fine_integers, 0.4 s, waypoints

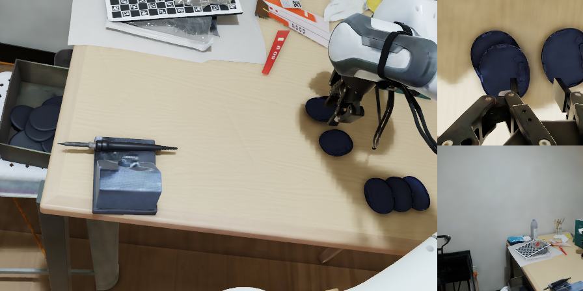R 485 -484 47, -3 1 -100, -96 28 3, 43. Camera 39 193 867, 42 -40 -82, -34 -90 26
48538,-48355,4687,18743,-24991,-334,4263

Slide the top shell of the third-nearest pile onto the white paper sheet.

45584,-51090,4418,17376,-22787,2625,4262
